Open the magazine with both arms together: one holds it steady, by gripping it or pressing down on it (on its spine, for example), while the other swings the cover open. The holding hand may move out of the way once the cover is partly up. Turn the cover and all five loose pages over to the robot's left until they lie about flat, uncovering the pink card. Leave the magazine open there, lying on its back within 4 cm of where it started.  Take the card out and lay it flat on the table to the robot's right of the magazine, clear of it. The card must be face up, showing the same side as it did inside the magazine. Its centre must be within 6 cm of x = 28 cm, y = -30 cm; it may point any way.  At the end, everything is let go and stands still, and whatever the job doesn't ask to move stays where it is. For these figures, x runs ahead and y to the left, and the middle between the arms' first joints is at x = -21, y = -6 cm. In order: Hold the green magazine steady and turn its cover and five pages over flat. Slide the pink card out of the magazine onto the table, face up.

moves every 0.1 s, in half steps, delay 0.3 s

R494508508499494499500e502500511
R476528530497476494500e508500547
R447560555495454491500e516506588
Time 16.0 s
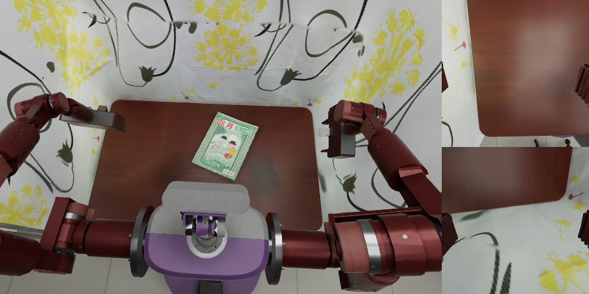C568 R594715345499596527506473596092e571591256 L405714353500596527599504488092e408590256

R416590575495436491500e523516628
R385616582496422496500e529530653
R356632577500416503500e532550667
R333638564504418510500e532568667
R324632548506424516500e531584657
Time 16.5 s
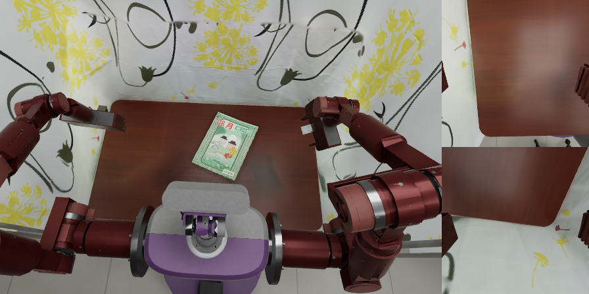C568 R574735362491597523454475585092e576598280 L405714353500596527599504488092e408590256

R327616534509434519500e529592640
R348594521511448520500e523590613
R382568511509462519500e517574583
R429540506505480512500e511548547
R474516502503494503500e504520519
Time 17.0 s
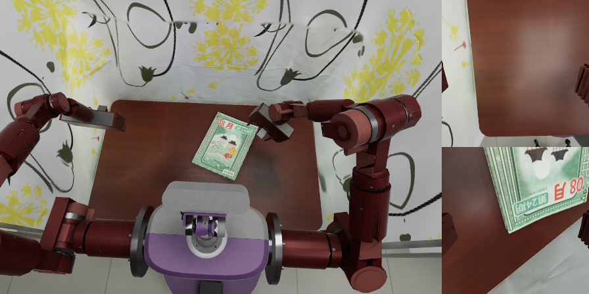C568 R534762372466592518419461545092e582612311 L405714353500596527599504488092e408590256

R496504501
hold
hold
hold
L503502503500502500500e501500504
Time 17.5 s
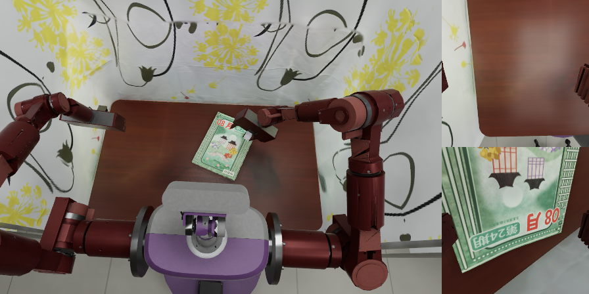C568 R526767374460590518418456537092e584620320 L405714353500596527599504488092e408590258

L507506510498510504500e505500517
L513512518495520507500e510500534
L523520528495530510500e514502550
L531530537494536511500e517504566
L541540541491544511500e522508580
L551550543490552512500e525514592
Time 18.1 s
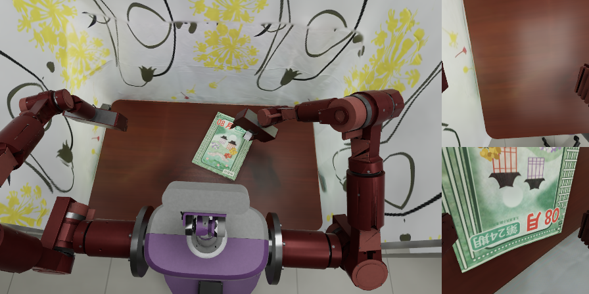C568 R526767374460590518418456536092e584620320 L409717358499597525595509471092e410591266

L562558543490558512500e526520596
L572568542490562510500e529528602
L582580539487564507500e530538606
L592588532487566504500e531546607
L601592524487568501500e531552605
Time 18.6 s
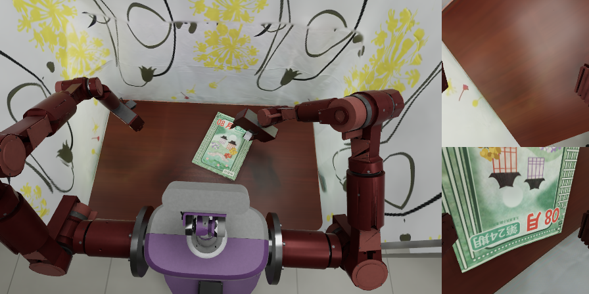C568 R526767374460590518418456536092e584620320 L422729369499598518570513430092e416595286

L607596513487566498500e530560600
L610598504489564494500e529564593
L609594494489562491500e526568585
L605588487490556490500e524568576
L600582481492550488500e523566566
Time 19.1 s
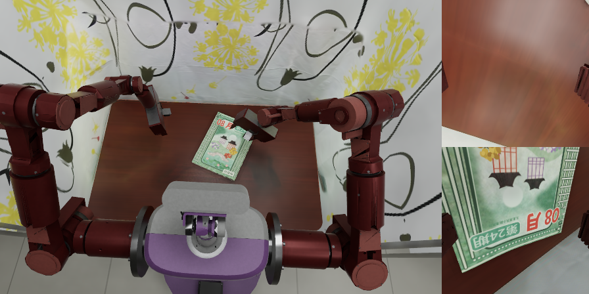C568 R526767374460590518418456536092e584620320 L449753374507600506515504401092e423608311

L591574478495544488500e519562556
L580562478495538488500e517556545
L565548478496530490500e514546536
L547534483498520491500e509534524
L527520488497512494500e505520514
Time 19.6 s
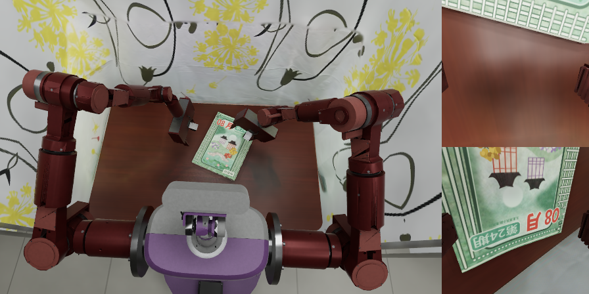C568 R526767374460590518418456536092e584620320 L474772371517598494470500405092e429623328

L510508496e503508506
hold
hold
hold
hold
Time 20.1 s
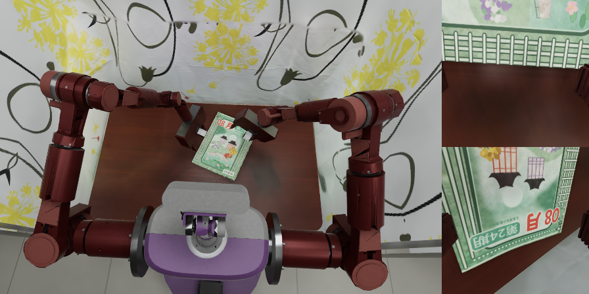C568 R526767374460590518418456536092e584620320 L480777368521597491461500408092e430629332

R509506495500498500488 L500502500500500500495
R516514491500498500488 L499506501500500500495
R520518489499500501495 L497508503
R519516488 L497506503
R519516488500500500487 L499506501500500500495
R519516491500500500487 L501506501501500501495
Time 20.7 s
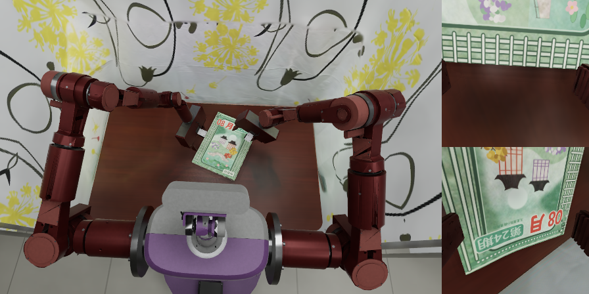C568 R528769372460590517418456536082e586621321 L480778368521597491461499408088e430630332

R520518489500500500494 L501508501
R513512493 L500506500e490506510
R512512492500500500487 L500504500500500500494e487506509
R517516489500498500488 L501506501499502499494
R520518489500498500495 L501506501
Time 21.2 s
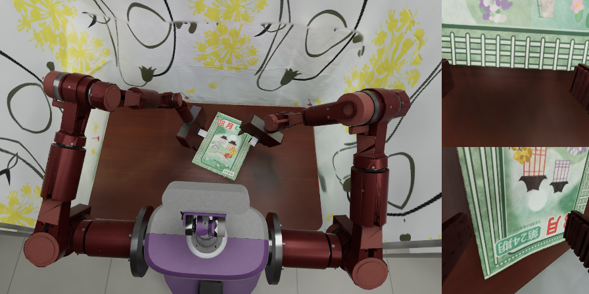C568 R533773369460590518418456536066e590623323 L480780368520598491460500408082e430631333

R513512493 L499506501
R513512493500500500487 L500504500500500500495
R516514491500500500487 L501506501500500500495
R517516489500500500494 L501506501
R514512492 L500506500
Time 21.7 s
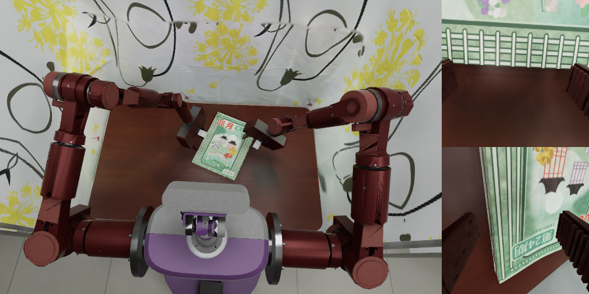C568 R536776368459590517417456535051e593625324 L480781369521597490460499408076e429633335

R510514496 L500506500500500500495
R507516499 L500504500500500500495
R506516500 L501504501
R506514500 L501504501
R504512499 L500504500
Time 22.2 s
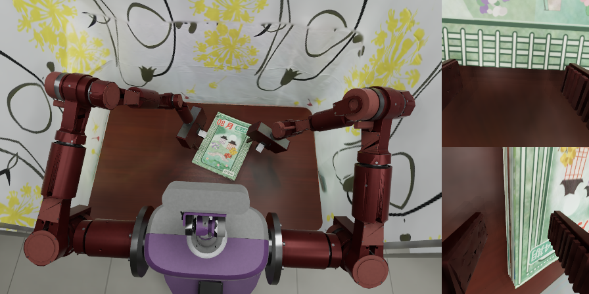C568 R540780365459590517417456535046e595627325 L480782369521597490460499408070e429634336

R503510500
R499510501 L501504501500500500495
R496508501 L501506501500500500495
R494506500 L500506500
R494506500 L500506500
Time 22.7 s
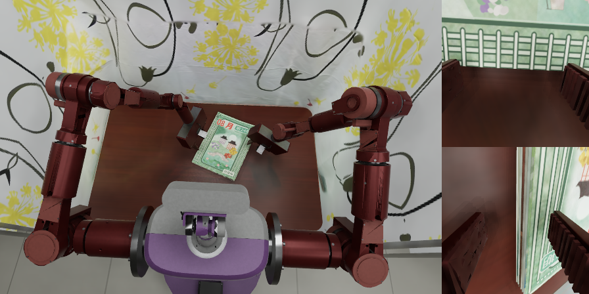C568 R540783365459590517417456535046e596630327 L481783369521597490460500408067e429634336

R494504500 L500504500500500500495
R494500500 L500504500500500500495
R494500503
R494500503
R496500501 L500502500
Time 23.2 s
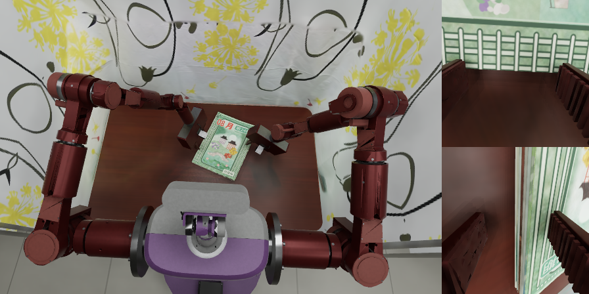C568 R539784366459590517417456535046e595631328 L481784369521597490460500408061e429635337

R496500501 L499502501
R494500500 L500502503
R494500500
R496500501 L500502500
R496500501
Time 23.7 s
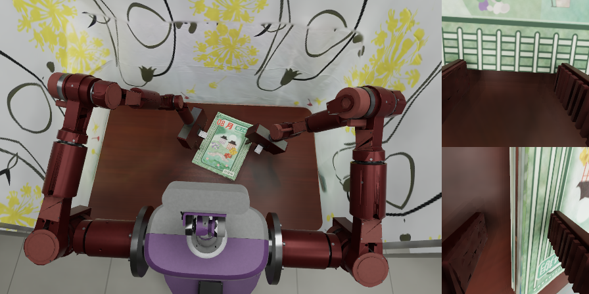C568 R538784366460590517417456535046e594631328 L481784370521597491460500408061e429636337

R496500501 L500502500
R496500501 L500502500
R496500501 L500504500
hold
hold
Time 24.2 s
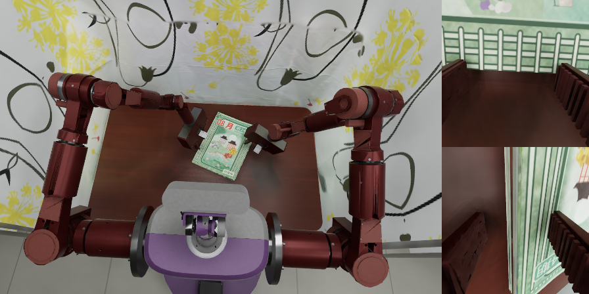C568 R537784367460590517417456535046e592631328 L481784370521597490460500408061e429636337

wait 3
R491502502 L499502501
R484502506 L497504503
R483502505 L499508501
R484504504 L499508499
R487502504 L500506497
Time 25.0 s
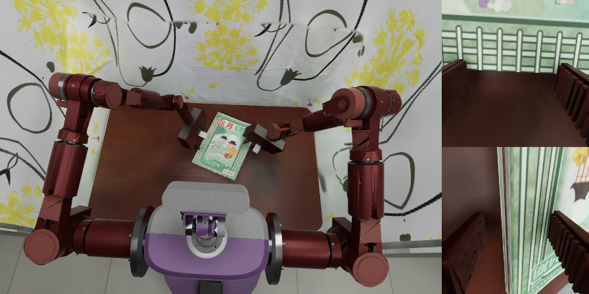C568 R535785367460590518417456535046e591631329 L481785370521597490460500408061e429636337

R491500502
R496500501
hold
R500490500
R500478500
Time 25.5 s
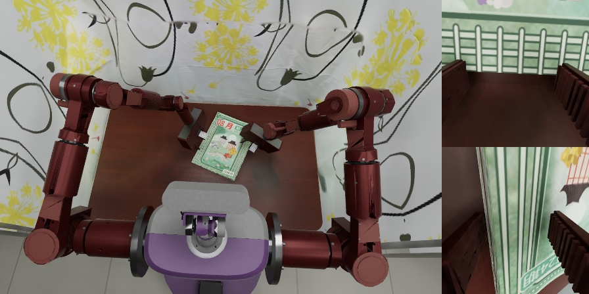C568 R533785368460590517417456535046e588631329 L481786370521597491460500408061e429637338

R499472501
R499472501
R499472501
R497472503500500500495
R497472503500500500495
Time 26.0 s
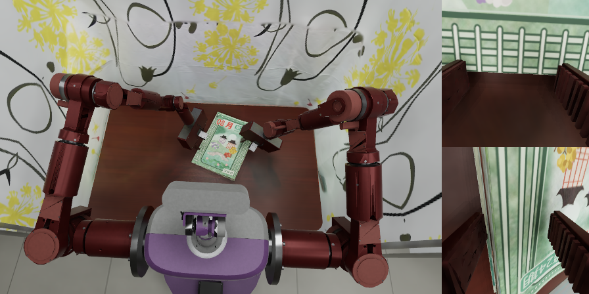C568 R533781367460590517417457535046e588628326 L481786370521597491460500408061e429637338

R497470503500500500495
R497474503500500500495
R494476503500500500495
R493474504500500500495
R490472504500500500495
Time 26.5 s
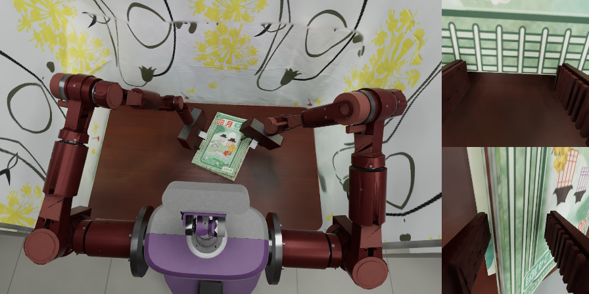C568 R532773368460590516417457535038e589623322 L481786370521597491460500408061e429637338

R493484504500500500495
R491484505501500501495
R488478505500500500495
R486476505500500500495
R484476506501500499495
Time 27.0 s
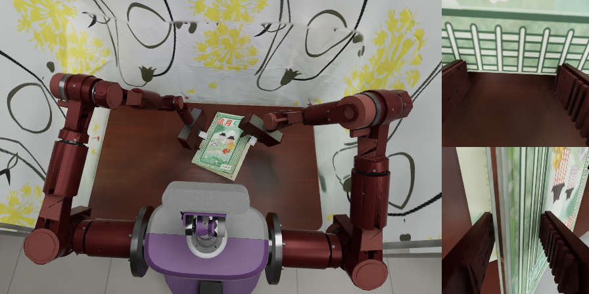C568 R530768369460590516417457536030e588619319 L481786370521597491460500408061e429637338

R487480507501500499495
R486480508500500500495e502494493
R483478508501500501508e505494493
R480478508
R480478508
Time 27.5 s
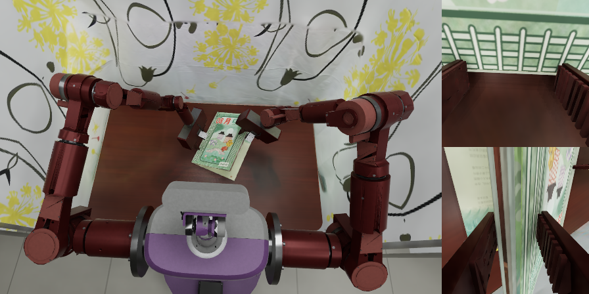C568 R527763370461590517417457536027e586617316 L481786370521597491460500408060e429637338

R483478508
R488484505
R487486507
R483482508
R480480508
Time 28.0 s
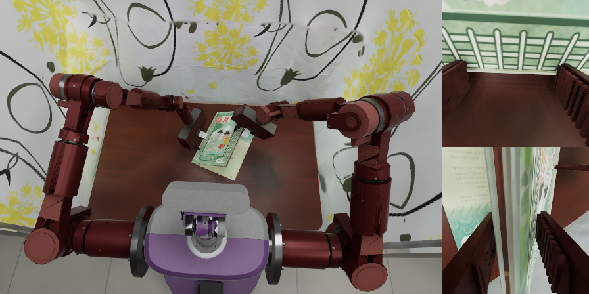C568 R522757373460590518418456536027e584615314 L480786370521597491460500408060e429637338

R480480508
R480480508
R486484505
R484486506500498500514e504500502 L492490500501500501500
R481484509e503502503 L484482501
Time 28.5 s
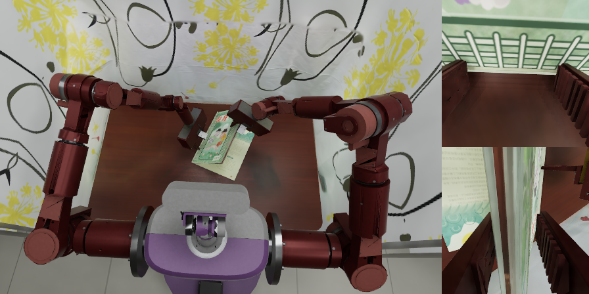C568 R517753375460590518418456536027e582614313 L480786370521597491460500408060e429637337

R477484510500500500495 L482480501500500503500
R478484509500500500495 L481478504
R478484509500500500495 L481478504501502501500
R478484509 L481480504
R478486509500500500511 L483480499501500504500
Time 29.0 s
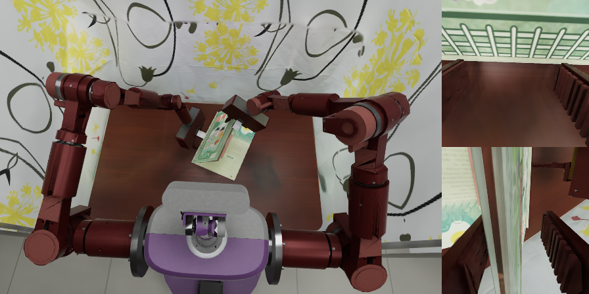C568 R512749377460590517417456535034e581614312 L478783370520598491460499408060e429634336

R478486509500500500513e501506504 L482480498
R477488510500500500505e504506507 L482478498503500503500e488480490
R476488509 L480480496
R476488509 L482480498503500503500
R476486509 L482480498
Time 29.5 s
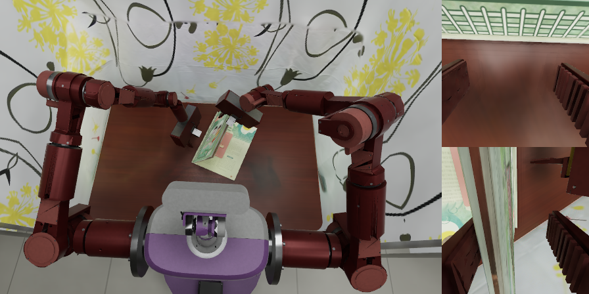C568 R506745379459590517418456536043e578614312 L472778369517598492459499409060e427629333

R487492507 L489486500
R487494507500500500512 L489486497500500503500
R478492509500500500512e502510511 L483482497
R474492510e504512513 L480480496501500504500
R474490510 L480478496
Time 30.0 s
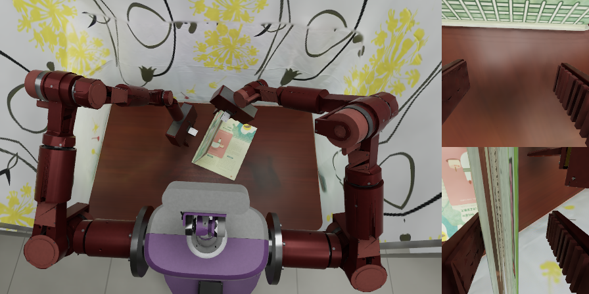C568 R501742382460590517418456536053e576615313 L468773369515599493459500409060e425624330

R474490510 L480478496503500503500
R477492508 L483482497
R480496508500500500505 L483480497503500503500
R481496509500500500505e502514514 L480480496501500504500
R480496508e506516516 L480478496e488482487
